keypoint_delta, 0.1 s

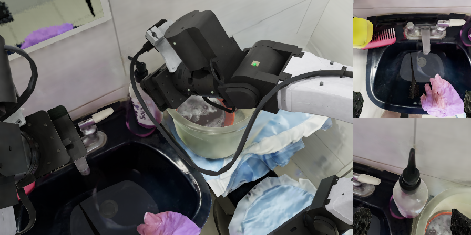R -32 504 381, -55 65 52, 69 0 72, 75. L -196 404 173, -25 89 39, 86 2 51, 94. Camera 825, 0 87 50, 100 0 0

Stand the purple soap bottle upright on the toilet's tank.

R494509506496500495502500502 L500500500
